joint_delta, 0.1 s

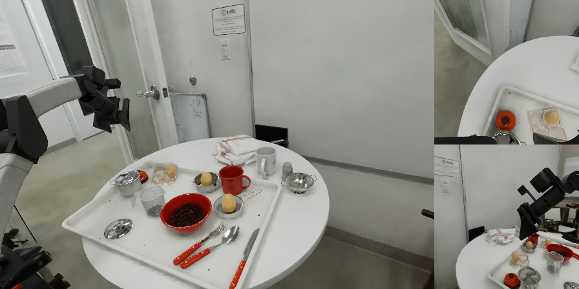R joints 26 142 143 -45 0 0, 552 273 261, 65 32 -69, 44 -90 -1, 74. Camera 46 -511 560, 74 51 -43, 52 -85 -12

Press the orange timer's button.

R500498500503500499499
